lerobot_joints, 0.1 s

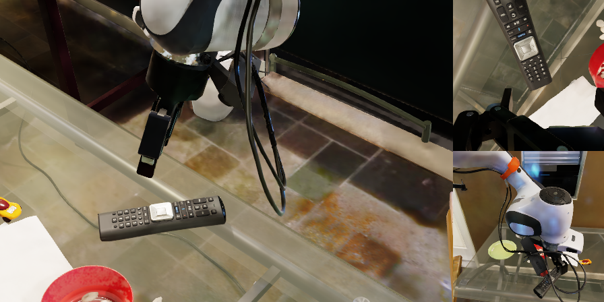R joints -11 11 -4 -130 33 148 -44, 564 -112 138, 25 23 -94, -6 97 22, 88. Camera 329 528 747, 15 -73 -66, -98 -20 0
{"j1.pos": -10.8, "j2.pos": 11.0, "j3.pos": -4.1, "j4.pos": -130.0, "j5.pos": 33.4, "j6.pos": 148.0, "j7.pos": -43.9, "grip.pos": 100}

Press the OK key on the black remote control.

{"j1.pos": -10.8, "j2.pos": 11.6, "j3.pos": -4.1, "j4.pos": -129.6, "j5.pos": 33.6, "j6.pos": 148.2, "j7.pos": -44.1, "grip.pos": 100}
